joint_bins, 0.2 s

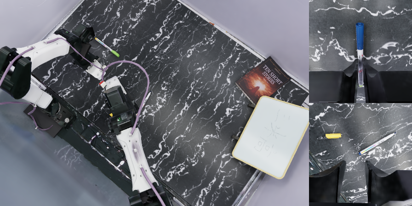R joints 61 101 80 -42 1 -8, 201 43 123, 24 38 -89, 93 -37 9, 41. L joints 8 93 50 -49 19 96, 246 313 18, 1 -34 -94, -100 -3 0, 9. Camera 159 -132 1101, 13 11 -99, 64 -77 0

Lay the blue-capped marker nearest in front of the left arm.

131 136 136 120 124 103 115 128 128 128 128 128 128 0
